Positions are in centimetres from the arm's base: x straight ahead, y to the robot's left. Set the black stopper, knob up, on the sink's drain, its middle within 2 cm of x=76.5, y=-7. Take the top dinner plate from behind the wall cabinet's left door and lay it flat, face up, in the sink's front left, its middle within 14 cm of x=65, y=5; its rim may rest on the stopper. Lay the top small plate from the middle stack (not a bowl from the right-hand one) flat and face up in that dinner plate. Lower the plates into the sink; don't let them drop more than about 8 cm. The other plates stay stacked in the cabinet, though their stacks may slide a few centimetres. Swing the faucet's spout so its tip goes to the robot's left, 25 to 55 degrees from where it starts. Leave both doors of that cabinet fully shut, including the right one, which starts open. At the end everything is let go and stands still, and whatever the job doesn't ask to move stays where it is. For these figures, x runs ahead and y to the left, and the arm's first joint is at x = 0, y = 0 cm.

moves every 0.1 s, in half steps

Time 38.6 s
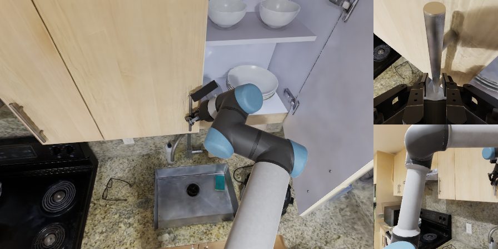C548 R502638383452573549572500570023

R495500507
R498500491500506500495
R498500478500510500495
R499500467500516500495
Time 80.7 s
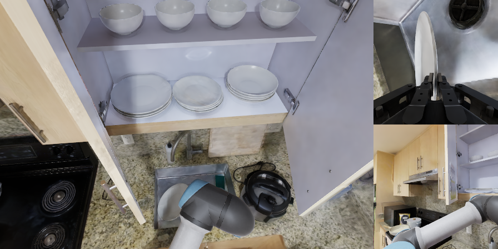C548 R502820371445581520576559472006

R506536498
R512536496
R515536493
R518536493
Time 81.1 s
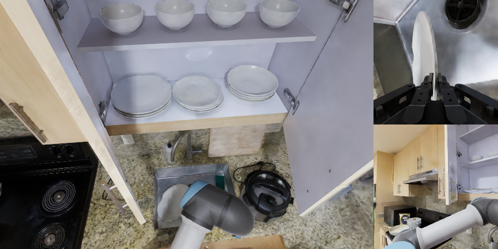C548 R502824371444581520576559473006

R518536491
R520536489
R520540489
R520544489
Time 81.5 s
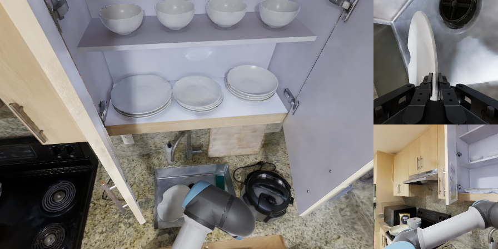C548 R505828371444581520576559473008

R515538490
R515540490
R515542490
R514536492
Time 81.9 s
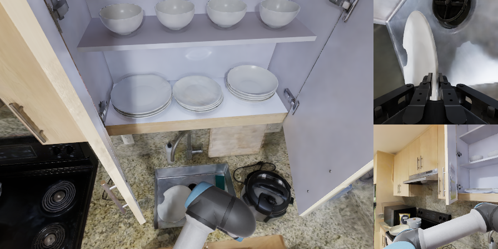C548 R506833370444580520576559473009

R515538490
R514542489
R512536490
R512540490
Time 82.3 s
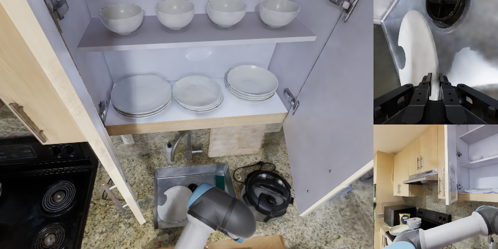C548 R508837370444580520576559473011

R512542490
R511538491
R511540491
R510542490
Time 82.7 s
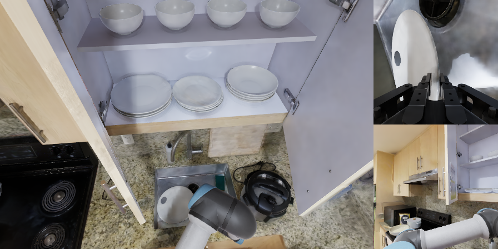C548 R509840369444580521576559473012

R510542490
R508542491
R508542491
R508540491
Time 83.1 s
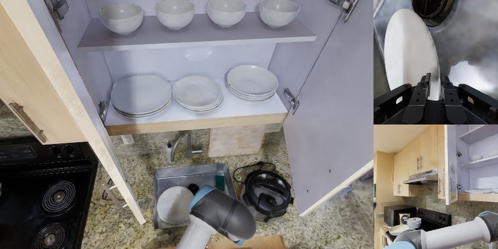C548 R509844369444580521576559473014

R505532491
R504524492
R504516492499500498517
R502512493499500498517
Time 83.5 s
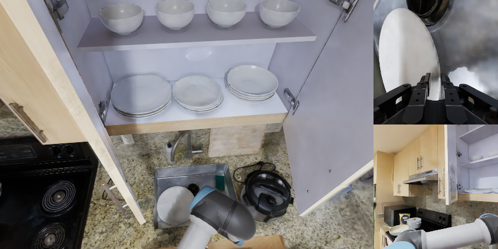C548 R510847369444580521576559473015

R502510493499500498517
R502508493497500500517
R502506493497500500509
R502502496
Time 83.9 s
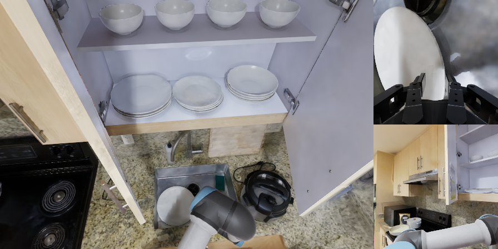C548 R510848368445581520576559473032

hold
hold
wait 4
R506496501
R512494498
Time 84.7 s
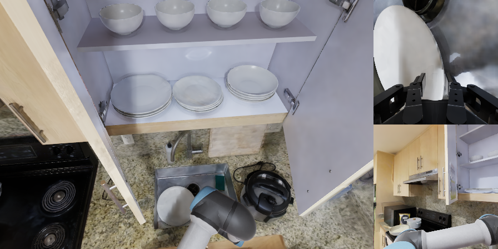C548 R510849367445581520576559472032

R519492495
R523490494
R525490493
R527490491
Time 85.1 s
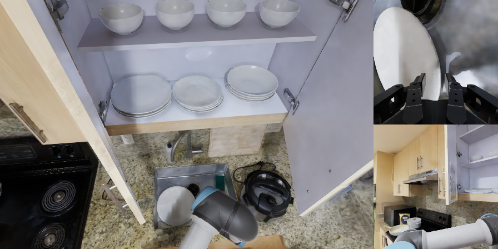C548 R512848367444581520576559472032

R527482491
R528474490
R528466490
R528462490
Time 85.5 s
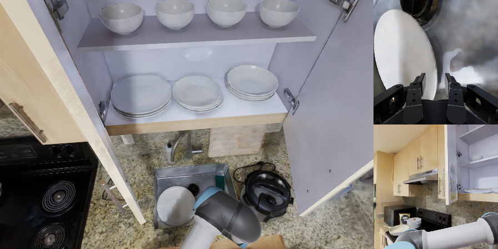C548 R516845366444581520576559472032

R527444491
R524428491
R522414492
R522406492
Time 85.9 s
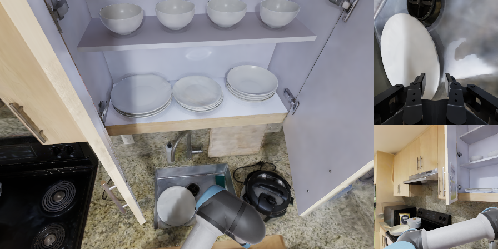C548 R519838365444581520576559472032

R516426495
R512448496
R506468498
R503484497
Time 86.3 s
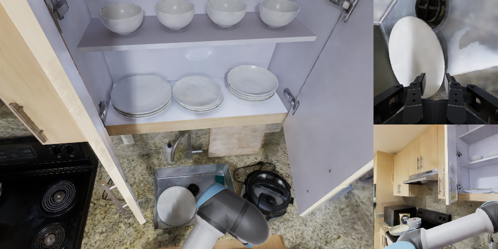C548 R520830364444581520576559472032

R502492499
hold
hold
R498506501
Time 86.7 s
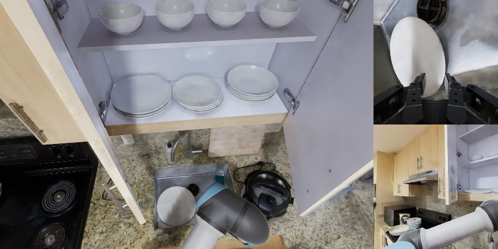C548 R521829364445581520576559472032

R498506501
R498506501
R498506501
R497504500
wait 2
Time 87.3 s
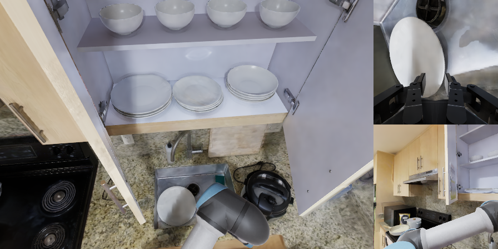C548 R521830364445581520576559472032

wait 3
R505454496500504500500
R511410494500508497500
R515370493499512496500
R519344492499514496500
R521332491499516496500
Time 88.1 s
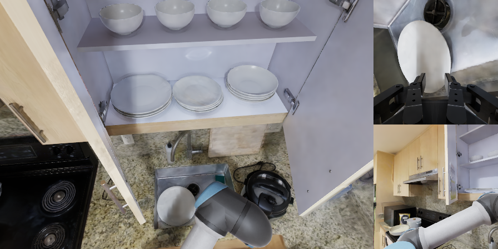C548 R521817363446582522575558469032

R520328489500516497500
R517322489502520499500
R514316489503522500500
R511358491501518502500
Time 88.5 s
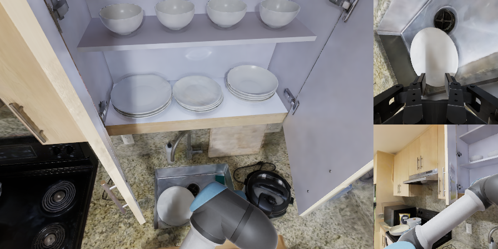C548 R523796362449582526573557464032

R507352489503520503500
R504344489504522505500
R501326489505526506500
R501360492507520505500
